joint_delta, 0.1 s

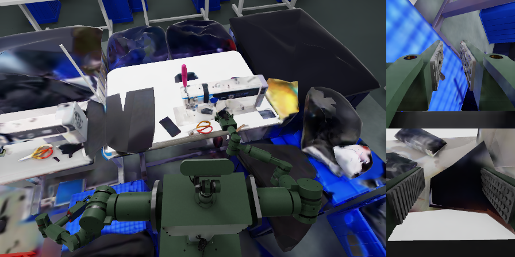R joints 141 -82 17 74 -8 -58 -107, 699 -184 21, 88 9 -47, 11 -99 0, 62. L joints -62 -59 42 -49 -104 78 36, 219 704 -245, 73 -37 -58, 43 -41 80, 21. Camera -188 42 1182, 55 -1 -83, -3 -100 -1

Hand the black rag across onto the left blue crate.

R500500500500500500500496 L500500500500500500500501
